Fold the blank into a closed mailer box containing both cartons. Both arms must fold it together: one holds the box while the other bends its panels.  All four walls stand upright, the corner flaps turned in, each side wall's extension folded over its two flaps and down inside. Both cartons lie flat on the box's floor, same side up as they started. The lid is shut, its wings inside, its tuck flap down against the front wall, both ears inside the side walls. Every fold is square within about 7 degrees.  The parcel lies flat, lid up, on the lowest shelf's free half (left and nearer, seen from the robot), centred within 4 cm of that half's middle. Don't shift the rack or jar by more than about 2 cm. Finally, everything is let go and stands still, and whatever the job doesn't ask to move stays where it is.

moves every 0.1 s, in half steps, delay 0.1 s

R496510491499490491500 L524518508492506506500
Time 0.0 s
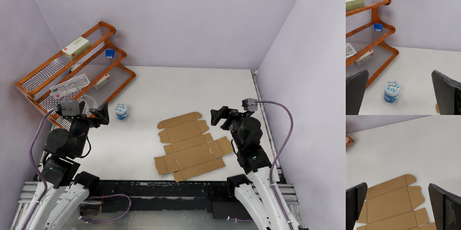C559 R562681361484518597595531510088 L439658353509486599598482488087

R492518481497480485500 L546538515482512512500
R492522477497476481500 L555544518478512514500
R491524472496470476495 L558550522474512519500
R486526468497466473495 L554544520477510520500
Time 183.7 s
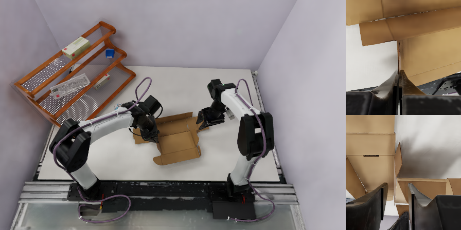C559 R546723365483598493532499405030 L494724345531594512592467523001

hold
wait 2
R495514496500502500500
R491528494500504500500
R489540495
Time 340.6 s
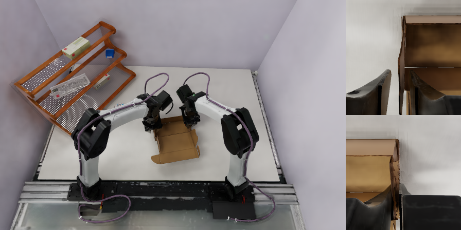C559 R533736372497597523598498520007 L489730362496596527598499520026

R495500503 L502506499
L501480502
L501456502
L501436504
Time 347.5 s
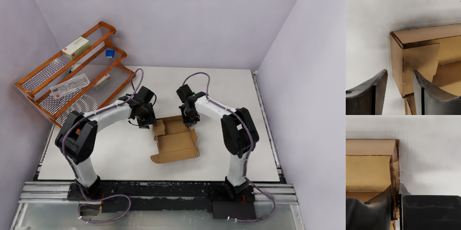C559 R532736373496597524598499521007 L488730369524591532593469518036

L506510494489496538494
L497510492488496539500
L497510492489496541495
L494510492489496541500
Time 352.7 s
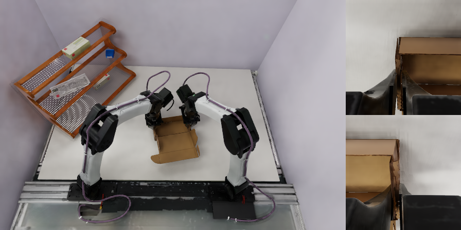C559 R532736373495597523598500521012 L489735369492596527598502520007

R502500499499500498495 L497512492
R505500497 L497512492
R505500497 L497512492
R503500498 L499512491
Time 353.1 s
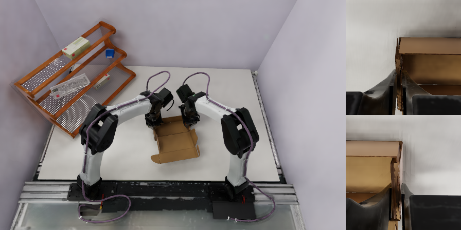C559 R532736373494597524598501521012 L489735369493596527598502520007

R503500498499500498510 L499512491
R503500498499500498510 L497512492
R503500498499500498508 L497512492
R503500498 L497512492
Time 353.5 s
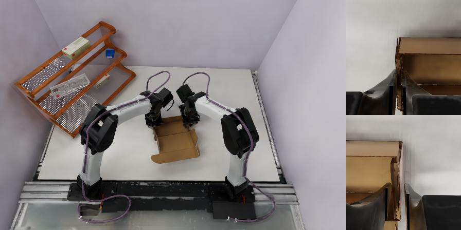C559 R532736373494597524598501521021 L489735369493596527598502520007

R503500498 L499512491
L497512492
R503484493 L497512492
R505466489 L497512492
R504450488 L499512491
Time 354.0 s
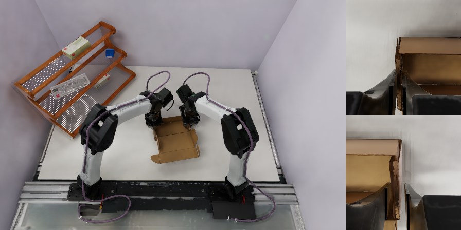C559 R532736372495597522598500521021 L489735369493596527598502520007

R502434489 L499512491
R500424493507500503500 L497512492
R499422491507500503500 L497512492
R498444494 L497512492
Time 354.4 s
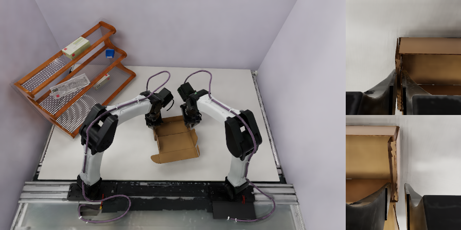C559 R534730370496597522598500521021 L489735369493596527598502519007

R497464495 L497512492
R497456492 L497512492
R498440487 L497512492
R498424482 L499512491
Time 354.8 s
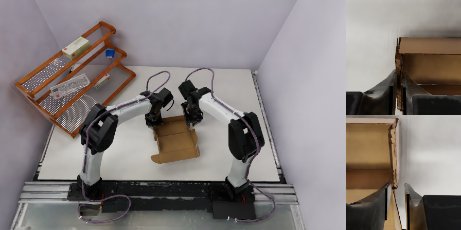C559 R534725369496598521598500521021 L489735369493596527598502519007

R499416477507502503500 L499512491
R503432465510504508500 L499512491
R506450455511506512500 L497512492
R508468451511508517506 L497512492
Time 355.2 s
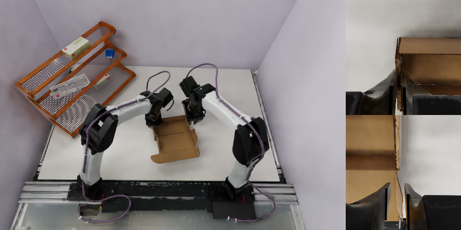C559 R534715365494597524598501522021 L489735369493596527598502519007

R507484452509508518506 L497512492
R497494466509506518505 L497512492
R487498484507504514500 L497512492
R484500491509504513500 L497512492
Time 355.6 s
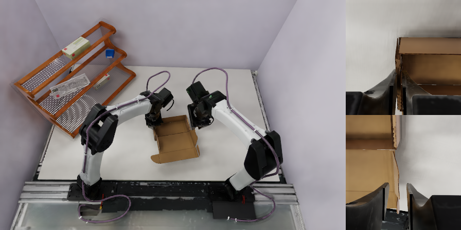C559 R538711357490595528598505520027 L489735369493596527598502519007

R484500494509504513500 L497512492
R488500489509504513500 L499512491
R488494489510504515500 L499512491
R486492490510504515500 L499512491
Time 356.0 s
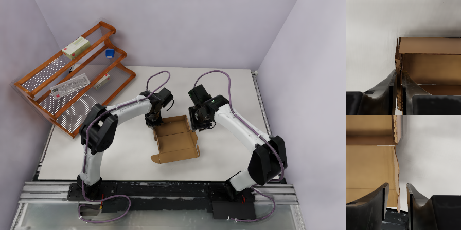C559 R538712355487595530598507519027 L489735369493596527598502519007

R486496490507504514500 L497512492
R485498496506502513500 L497512492
R484500501504502509500 L497512492
R483500504503502508500 L497512492
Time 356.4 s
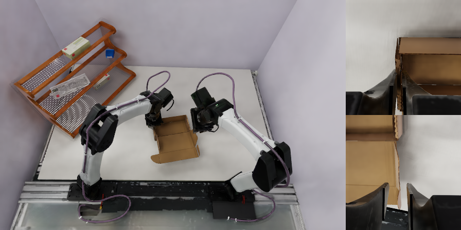C559 R539711353485593533598510518027 L489735369493596527598502519007

R484502506503502508500 L497512492
R484502506503502508500 L497512492
R484502506503502508500 L499512491
R486500504503502505500 L499512491
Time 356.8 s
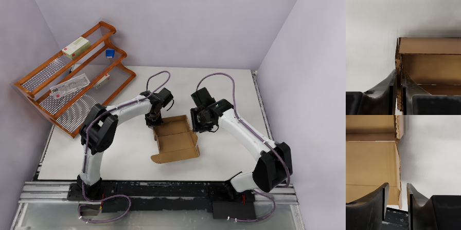C559 R538711353484593533598511518027 L489735369493596527598502519007

R491500504 L499512491
R494500502 L497512492
L497512492
L497512492
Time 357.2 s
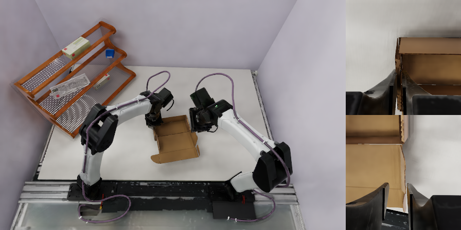C559 R537711354482592534598513517027 L489735369493596527598502519007

L497512492
L497512492
R507504503497500507500 L497512492
R511508505494498516500 L499512491
R516510509491498523500 L499512491
R519510514491498525500 L499512491
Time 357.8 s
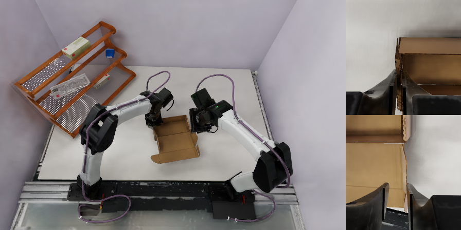C559 R537712353479592532597517516027 L489735369493596527598502519007

R509504511496496519500 L497512492
R499500506499492513500 L497512492
R493508500502492506500 L497512492
R493520500502494503500 L497512492
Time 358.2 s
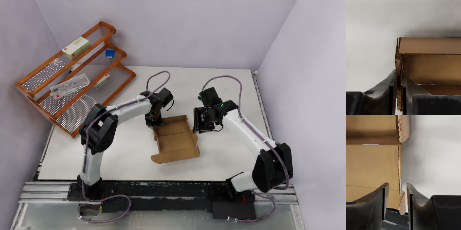C559 R539713354471591529596525514027 L489735369493596527598502519007

R493532497 L497512492
R492532498 L499512491
R491520501 L499512491
R489516505 L499512491
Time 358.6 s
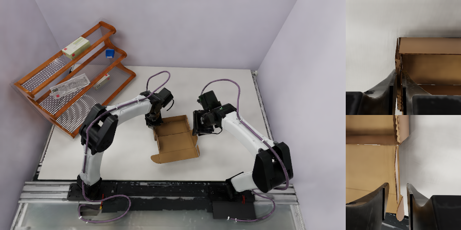C559 R539718353471591528596526514027 L489735369493596527598502519007

R492514506 L497512492
R492516503 L497512492
R494518502 L497512492
R494512502501500502493 L497512492
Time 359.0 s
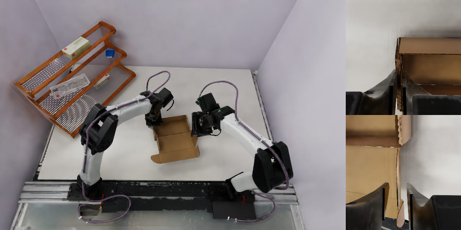C559 R537721353470591529595526516027 L489735369493596527598502519007

R498506504501500502493 L497512492
R498502504500500500494 L497512492
R498502504 L499512491
L499512491
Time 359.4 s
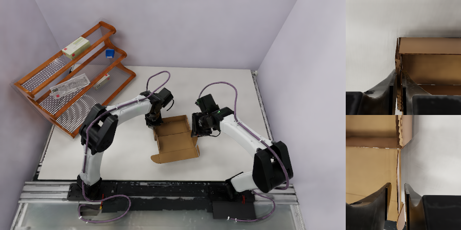C559 R537722353470591530595527516021 L489735369493596527598502519007

L499512491
R499502503500500500490 L497512492
R499502503500500500490 L497512492
R499502503500500500492 L497512492
L497512492
L497512492
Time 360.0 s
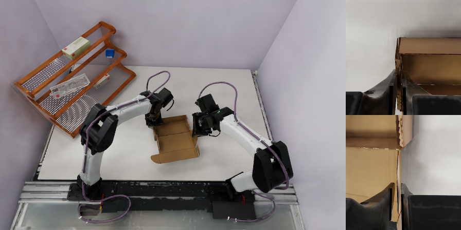C559 R537722353470591530595527516011 L489735369493596527598502519007

L497512492
R500498500500500500490 L499512491
R500498500500500500490 L499512491
L497512492
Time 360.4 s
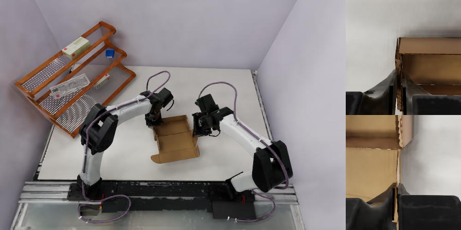C559 R537722353470591529595527516003 L489735369493596527598502519007

L497512492
L497512492
L499512491
R497498499502498489500 L497512492
R496498501504496481500 L497512492
R493498500506496472500 L497512492
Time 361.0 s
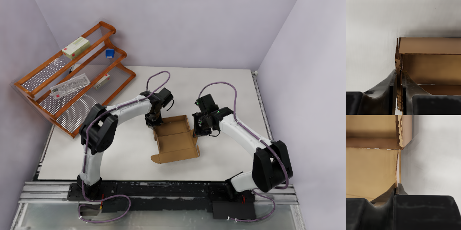C559 R537722353471591530595525516001 L489735369493596527598502519007

R494498499507496467500 L499512491
R496498498503496476500 L499512491
R499498498503498486500 L497512492
L497512492
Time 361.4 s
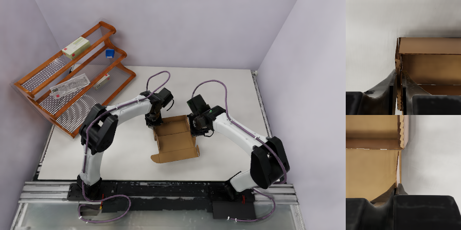C559 R536722353483593532597511519001 L489735369493596527598502519007

L497512492
L499512491
L497512492
L497512492
L497512492
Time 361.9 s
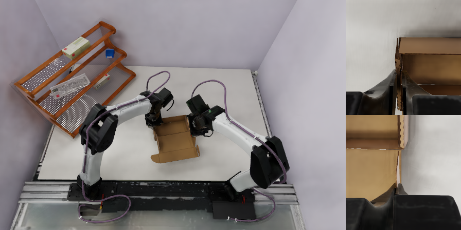C559 R536722353484593533598510519001 L489735369493596527598502519007

L499512491
L497512492
L497512492
L497512492
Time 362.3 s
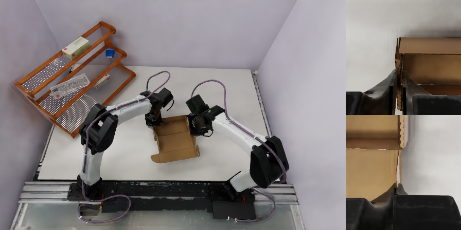C559 R535722353484593533598510519001 L489735369493596527598502519007

L499512491
L497512492
L496512491
L496512491496500501514
L496512491496500501505
L496512491
L501502497497500499495
L504494502
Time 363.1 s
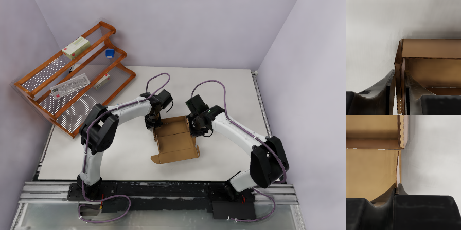C559 R536722353484594532598510520001 L488737367492596525598503519012

L504494502
L502494503
L502494503502500499510
L502494503502500499510
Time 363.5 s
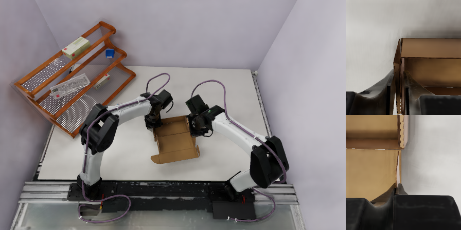C559 R536722353484594532598510520001 L488737367492597525598503519013

L502494503502500499508
L502494503
L502494503
L502494503
L503478498
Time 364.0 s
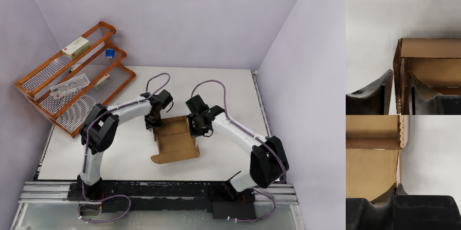C559 R536722353484594532598510520001 L488737367492597525598503519021

L503464493
L504450488
L499440484
L498434479
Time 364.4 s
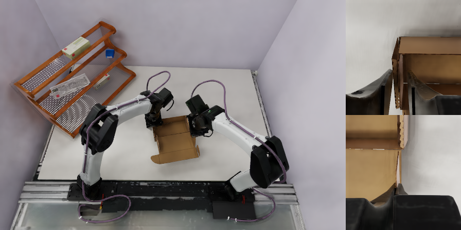C559 R536722353484594532598510520001 L489734368492597525598503519021

L499428477
L499440481
L497458485
L478460474506496487500
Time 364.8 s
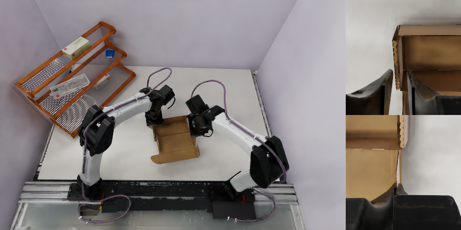C559 R536722353484594532598510520001 L489727366493597525598503518021

L460454464511494473500
L447442453518494462500
L450434461522494454500
L464442471525494450500
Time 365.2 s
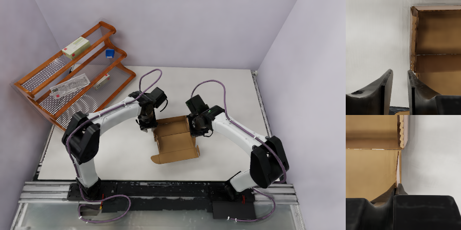C559 R535722353484594532598510520001 L483721359501596528598493520021

L476458468523496451500
L493474457517498457506
L510480450516500463506
L524482446513498465508
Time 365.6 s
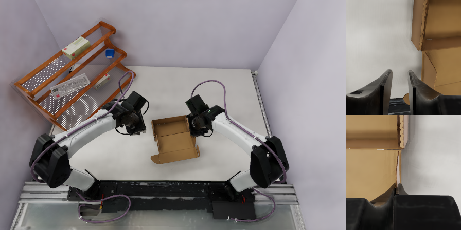C559 R535722353484593532598510520001 L477714352519591538593471521025

L532488440512496468505
L537490432510496467508
L535490434510494467505
L531490441511492469508
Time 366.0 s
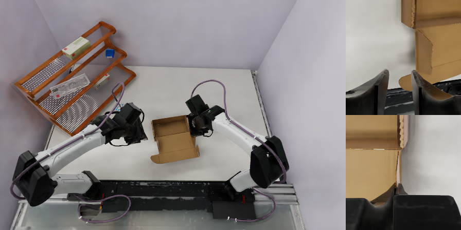C559 R535722353484593532598510520001 L480712341531585542589458519033

L527492451510490472505
L523494463508488476500
L514498486506488484500
L510500493506488487505
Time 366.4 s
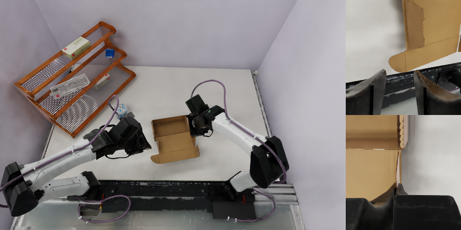C559 R535722353484593532598510520001 L484710331542579544583447517039

L509502496507488488505
L508504490507490488500
L508502490507492488500
L506500494508490490500
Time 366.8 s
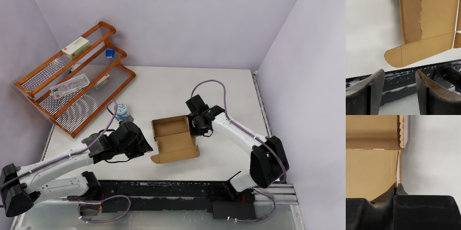C559 R535722353484593532598510520002 L485710328544577545580443518044

L507502496508492490500
L507502493508492490500
L504504499506492491500
L503504505506492494500
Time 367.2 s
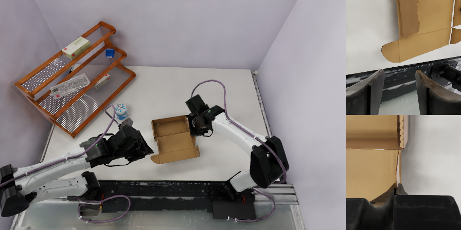C559 R535722353484593532598510520002 L486709325547575547578440518044

L502504511504492495500
L502506511505494497500
L501506509505494497500
L501506509505494497500
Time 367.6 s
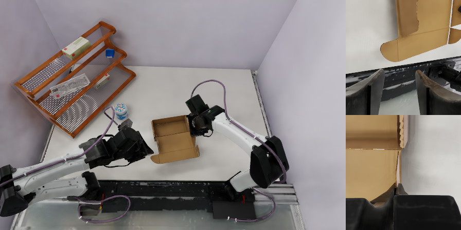C559 R535722353484593532598510520002 L486709325547574548577439519044

L502504506503496498500
L502500506
L503498505
hold
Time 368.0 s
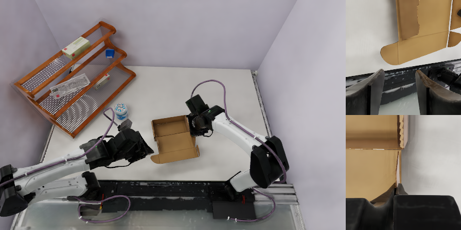C559 R535722353484593532598510520002 L486710326547573550576438519044

hold
hold
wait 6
R499500498502498484500 L502514499
R493500497505496471500 L504524499497502499500
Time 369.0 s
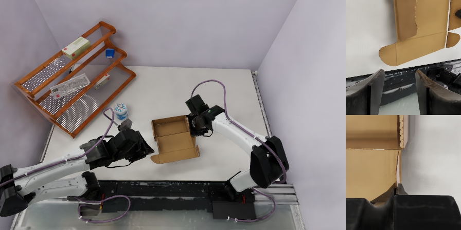C559 R535722353484593532598510520002 L486710326547572550576438519044

R492500498508494458500 L507534503494502499500
R493506497507496450500 L512534504493502497500
R507510496508500444500 L518528505494504494500
R513508498509502441500 L519526507496504493500
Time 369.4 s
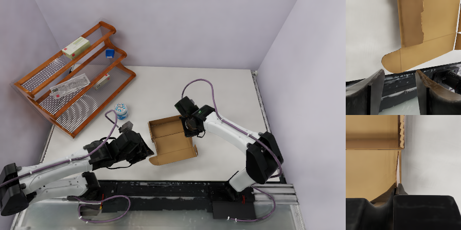C559 R531721353496593536596494526001 L486716326545575549577440521044

R519504499509504456500 L518524505496504493500
R523502499506506470500 L516524502498504494500
R529500500501508490500 L514522500498504494500
R527500501496510505500 L512524499501504494500
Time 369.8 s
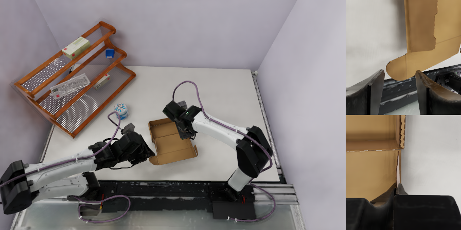C559 R530722352510591539594478528002 L487721327546576547577440522044

R526500500494510516500 L514524500501504494500
R525500498492510524500 L513524498501504494500
R517502496493506519500 L514512500501504494500
R507504496495500511500 L514502500501502494500
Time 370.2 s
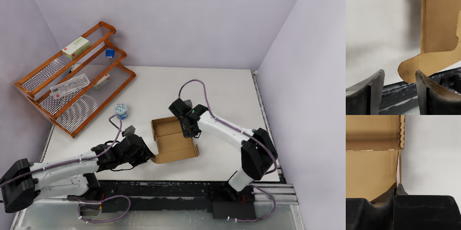C559 R533721353505593537596486523002 L487726326546576547577440522044

R501510494 L524492503501502494500
R504512495 L533494502
R506512494 L539494505
R508512494 L547486510501502494500
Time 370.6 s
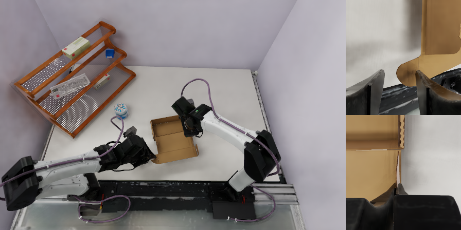C559 R533720353501593537597490523002 L488728326546576546577441522044

R508512494 L542464516503500491500
R508508497 L537448519505498489500
R504504499 L533446517503500501500
L529452514498500516500
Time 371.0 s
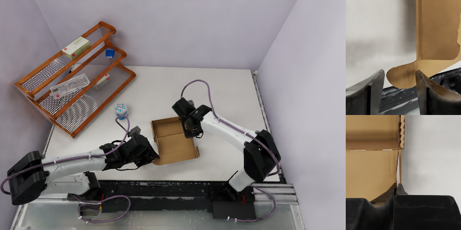C559 R534722352502593536597489524002 L492727327546576545577440521044

L524468511495502532500
L522476507494502538500
L512482504495502529500
R492500498 L508488502496502534488
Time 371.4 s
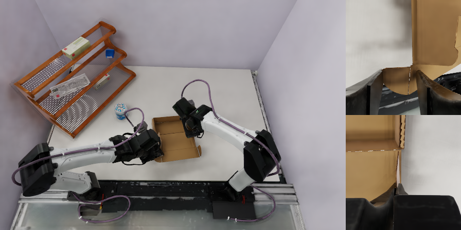C559 R535722353504593536596487524002 L496724328535584542585453522045

R490500499 L509488503495504537487
R492500498 L512488504494504545480
R490500499499502506500 L519484507494504542488
R488500501499502506500 L518478509497504531484
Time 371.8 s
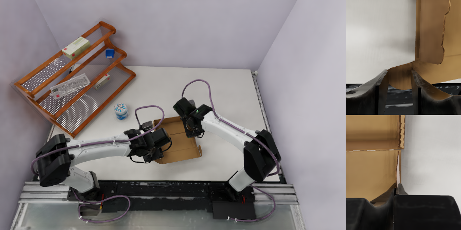C559 R535722353504593536596487524002 L496725328516591537594474523027

R496498501 L495486503498502530492
L474496498497502531488
L472496494497502531493
L476494497495502529487
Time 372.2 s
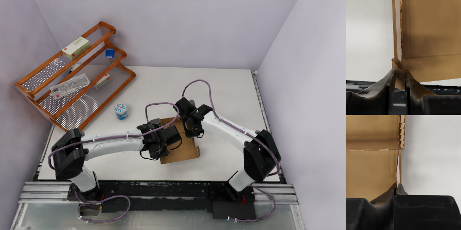C559 R535722352503594535597489522002 L499724329506593535597485522011

L482492498497502528491
L488492501499502520500
L495490503501502512500
L495490503502502506500
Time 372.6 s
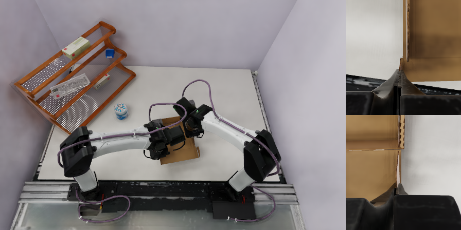C559 R534722353502594535597489522002 L497724328496594533598497521001

L494490502
L495490503
L495490503
L497490502
L497494502
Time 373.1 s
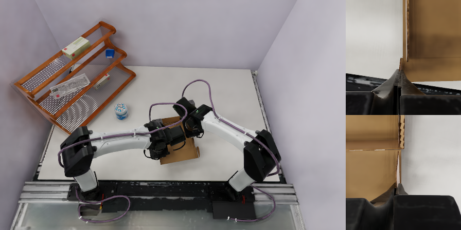C559 R534722352502594535597489523002 L497723328495594533598498521001

L499496503
L499500503
hold
hold
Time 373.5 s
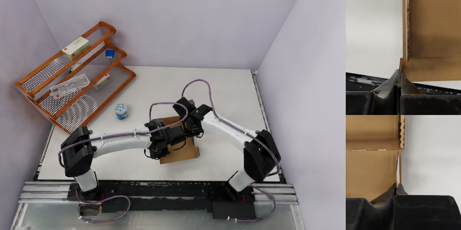C559 R534721353502593536597490523002 L496723328494594533598499521000

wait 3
R499502498
R497502499
R497502499500500500514
R498500497502500499512
R498500497500500500510
